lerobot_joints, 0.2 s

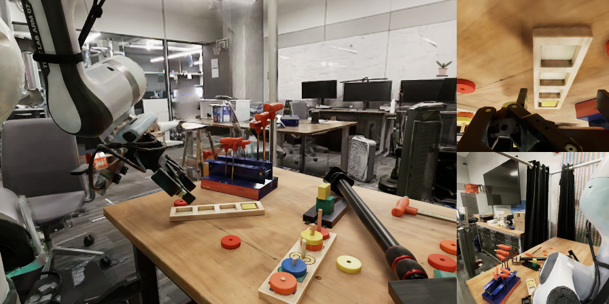R joints 26 5 17 -150 -77 136 143, 391 210 49, 55 -37 -75, 56 83 0, 71. Camera 65 -308 277, 63 75 -21, 76 -65 -2
{"j1.pos": 26.0, "j2.pos": 5.3, "j3.pos": 17.0, "j4.pos": -149.8, "j5.pos": -76.7, "j6.pos": 136.0, "j7.pos": 143.2, "grip.pos": 90}

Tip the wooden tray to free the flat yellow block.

{"j1.pos": 26.4, "j2.pos": 5.0, "j3.pos": 16.7, "j4.pos": -150.3, "j5.pos": -77.4, "j6.pos": 135.7, "j7.pos": 143.8, "grip.pos": 89}
